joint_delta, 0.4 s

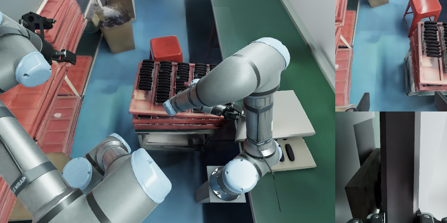R joints -53 -119 -122 -116 57 88, 308 -424 82, -34 -94 -3, -1 -3 100, 37. L joints -45 -54 -111 -86 71 41, 373 363 404, 45 -1 -89, -1 -100 1, 88. Camera -130 -41 936, 48 1 -88, 1 -100 -1

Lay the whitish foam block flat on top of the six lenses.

R484548383568596504463
